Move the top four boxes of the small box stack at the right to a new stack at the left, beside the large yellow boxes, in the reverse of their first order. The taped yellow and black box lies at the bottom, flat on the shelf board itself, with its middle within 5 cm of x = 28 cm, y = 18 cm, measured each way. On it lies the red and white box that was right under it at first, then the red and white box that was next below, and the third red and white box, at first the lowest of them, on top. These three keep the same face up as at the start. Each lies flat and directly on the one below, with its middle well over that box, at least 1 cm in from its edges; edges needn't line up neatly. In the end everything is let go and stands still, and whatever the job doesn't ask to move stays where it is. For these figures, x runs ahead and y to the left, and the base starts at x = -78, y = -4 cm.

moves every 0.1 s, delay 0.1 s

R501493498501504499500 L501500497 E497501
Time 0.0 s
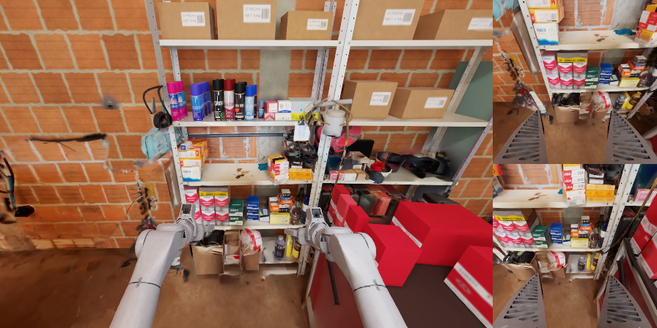C527 R558662408497564576600503501119e549605262 L448659413502563578600501497119e437605264 E500527

R503487497503507499500 L503500495
R502480493504511499500 L506502489
R504473492506515498500 L508502485
R501469492507515498500 L509503480
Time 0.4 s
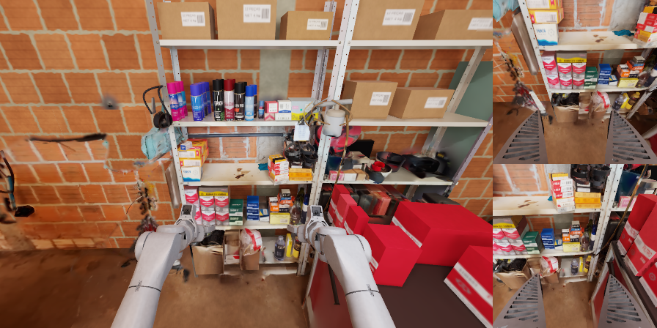C527 R561654407512559579599500485119e542603258 L450658410502562578600501497119e438605261 E500527

R502470491507515498500 L511503476
R504469492507516498500e480494488 L513503472
R503469492507516499500e486495491 L514503469
R508470492507517498500 L515504467
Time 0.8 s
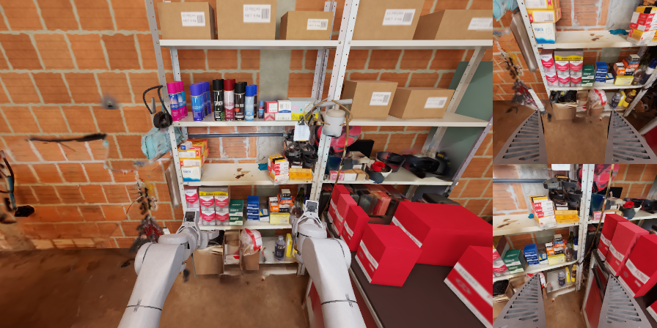C527 R563641403533551580593499463119e531600253 L456658400502562578600501497119e440607252 E500527

R509470492507518498500 L515505467
R512474492507518498500e490494502 L515504467
R516475492508518498500e497497506 L514503467
R532477493506516496500 L514503467
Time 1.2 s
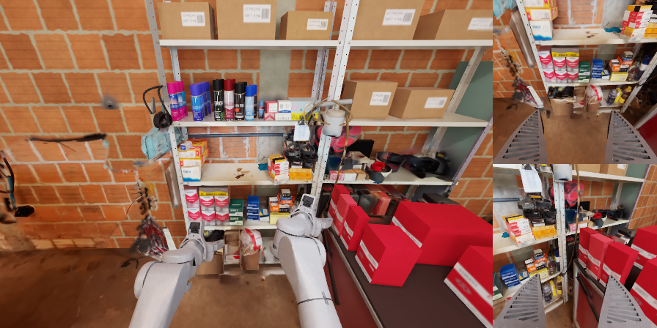C527 R570630399555541572579500439119e526597253 L462658388502563578600501497119e443608241 E500527

R539480493504514496500 L514503468
R550487492504514496500 L514503468
R553493493504514496500 L514502468
R555494492504514495500 L513502471
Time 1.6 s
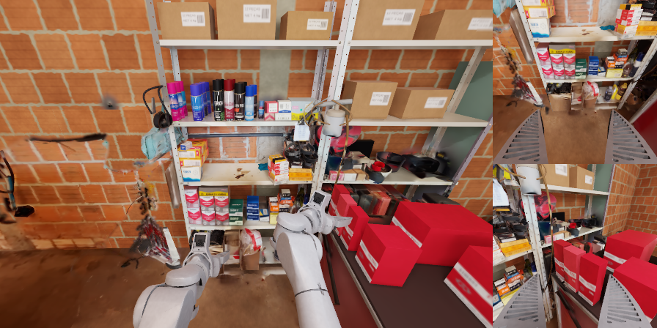C527 R588626395571535561566499424119e527597258 L469658376502563578600501496119e446606230 E500527

R555493493504513496500 L511502474
R551494494504512496500 L508502479e497495482
R545494495504511496500 L507502482e496496485
R532495496503508497500 L506501487
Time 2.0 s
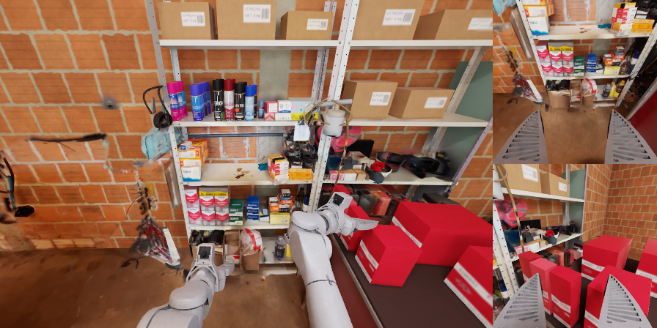C527 R610625392583527548550500414119e530597265 L473659367502563578600501497119e447605222 E500527

R522494498502506498500 L505501490
R511496499501503499500 L503500495
R504496500 L501500498
R502498500
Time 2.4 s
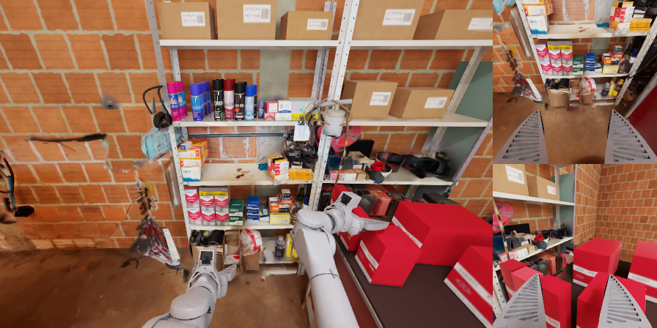C527 R614624391585526546547501412119e531597268 L473659365502563578600501497119e446604220 E500527

R502498500
R502498500
R501498500
hold
B504503500
B508506500
B512508500
B515511500
B517512500
B518513500
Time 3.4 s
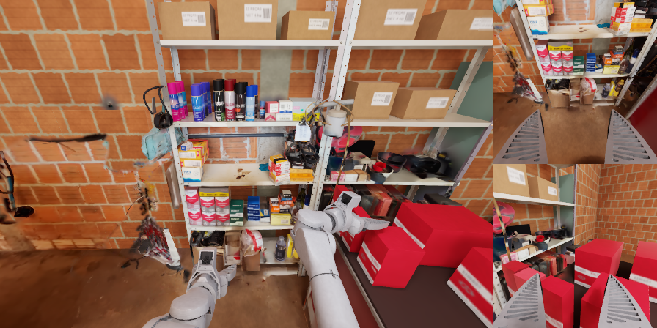C527 R614624398585526547548501412119e533598274 L474659370501563578600501498119e448605225 E500527

B518513500
B518513500
B518513500
B518513500
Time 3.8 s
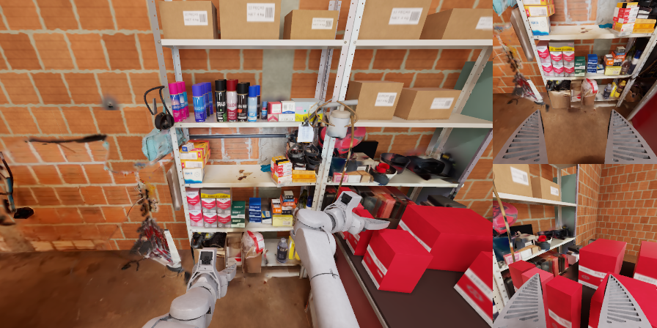C527 R612625393585526546548501412119e531598269 L472660366501563578600501498119e446605220 E500527

B518513500
B518513500
B518513500
B518513500
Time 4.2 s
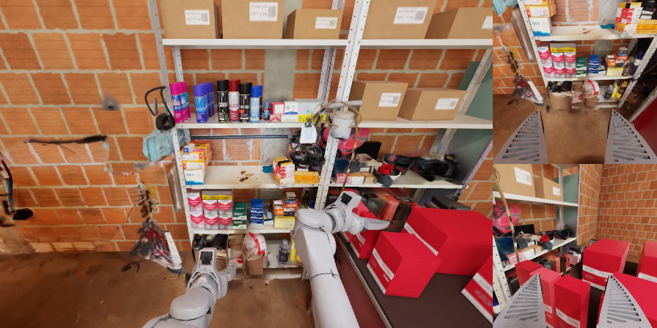C527 R613622395585526546548501412119e531596271 L472657367501563578600501498119e446603222 E500527

B518513500
B518513500
B518513500
B518513500
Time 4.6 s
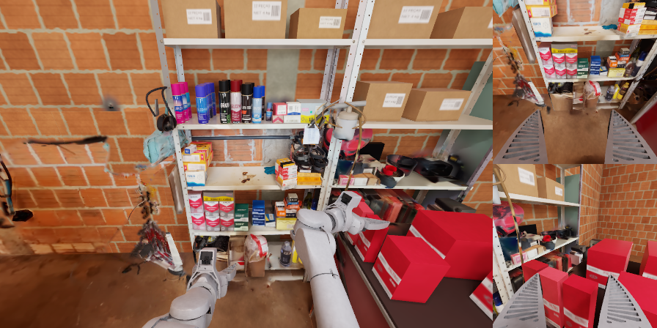C527 R613622394585526547548501412119e532596269 L472658365501563578600501498119e447603220 E500527

B518513500
B518513500
B518513500
B518512500
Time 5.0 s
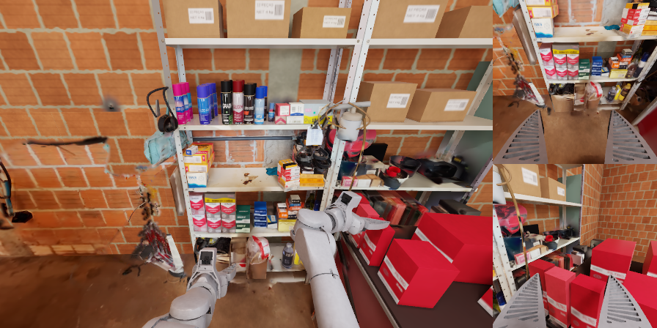C527 R613622395584526547548501413119e533595270 L473657366500563578600501499119e448603221 E500527

B518512500
B518513500
B518513500
B518513500
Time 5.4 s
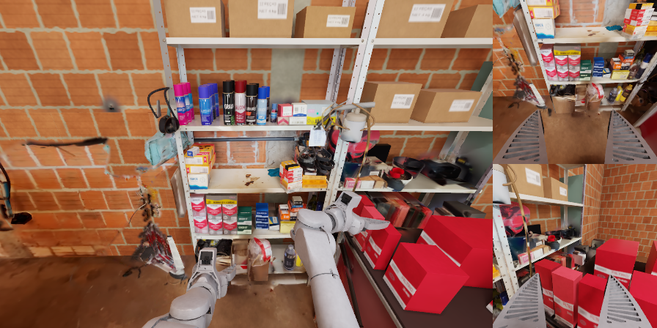C527 R612625397585526547548501412119e531598273 L472660369501563578600501498119e446605223 E500527

B518513500
B518513500
B518513500
B518513500
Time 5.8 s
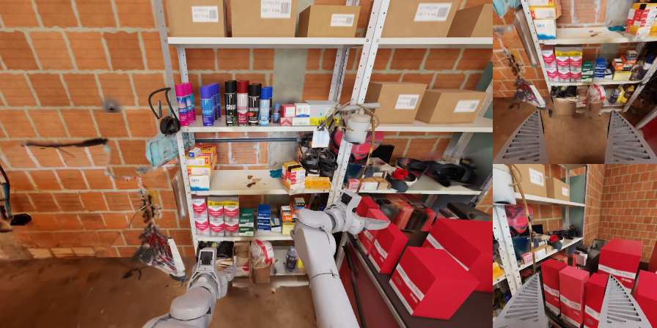C526 R612620397585526546547501412119e530594273 L472656370502563578600501497119e445601225 E500527

B518513500
B518513500
B518513500
B518513500
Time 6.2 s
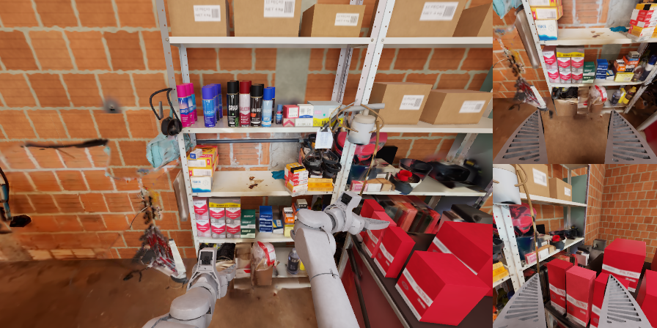C527 R615623393585526546547501412119e533596269 L474658366501563578600501497119e447603220 E500527

B518513500
B518513500
B518513500
B518513500
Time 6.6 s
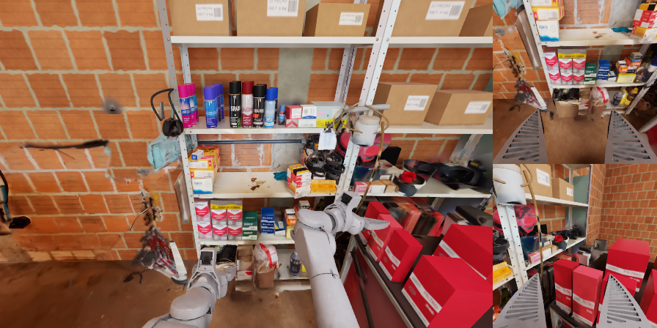C527 R610622394585526546548501412119e529595270 L470657366501563578600501498119e444602221 E500527

B518513500
B518513500
B518513500
B518513500
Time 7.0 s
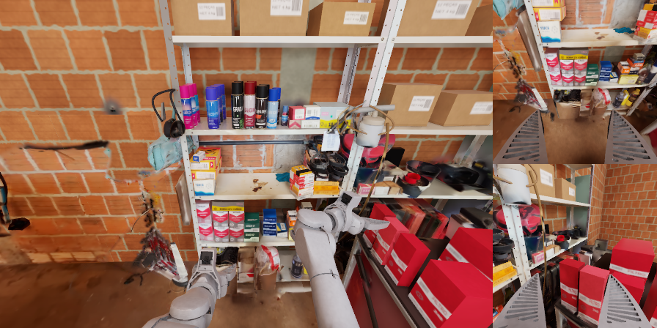C527 R614624397584526547549501413119e534597272 L474659368500563578600501499119e449604222 E500527

B518513500
B518513500
B518513500
B518513500
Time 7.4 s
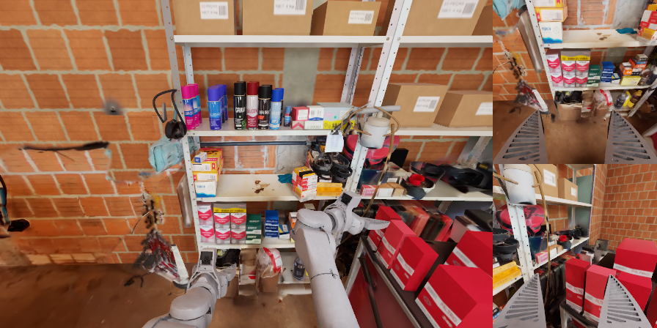C527 R611623395585526545547501412119e529597272 L471659369502563578600501497119e443604224 E500527

B518513500
B519513500
B519513500
B518513500
